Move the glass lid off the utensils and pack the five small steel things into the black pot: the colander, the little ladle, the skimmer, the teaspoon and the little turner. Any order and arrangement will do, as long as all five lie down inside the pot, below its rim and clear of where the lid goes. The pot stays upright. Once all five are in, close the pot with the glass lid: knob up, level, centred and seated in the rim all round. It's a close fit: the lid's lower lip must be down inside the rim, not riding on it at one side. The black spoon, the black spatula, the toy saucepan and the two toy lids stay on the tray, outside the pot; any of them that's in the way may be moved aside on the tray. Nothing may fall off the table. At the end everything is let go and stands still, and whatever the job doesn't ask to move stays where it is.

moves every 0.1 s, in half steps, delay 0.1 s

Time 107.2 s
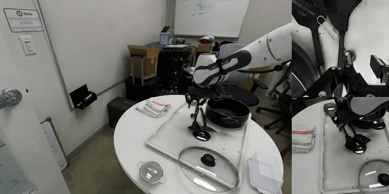C528 R575629451494600505406493532036e634519352

R495514507
R497516507
R495516507
R492506510
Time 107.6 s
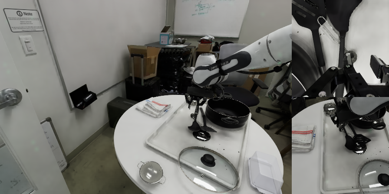C528 R575630451495600504406494534036e635521352

R490494510
R490486510
R493484506
R498488502
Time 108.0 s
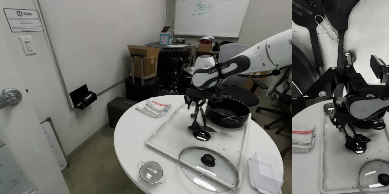C528 R574632452496600506406495534036e635525352

R502496498
R503500497
R503500495
R503500497
R503500497
R503500497
R501500496
R501500496
R501500496
R499498496
